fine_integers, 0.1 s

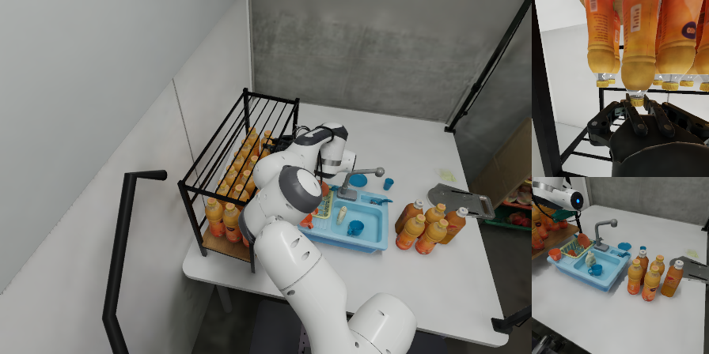R 727 282 335, 33 93 -15, -94 33 0, 32. Camera -149 173 1152, 65 9 -76, 13 -99 0
72661,28221,33497,-10458,14770,8937,3249

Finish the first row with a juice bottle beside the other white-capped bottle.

70816,23999,36300,-10166,14922,8702,1
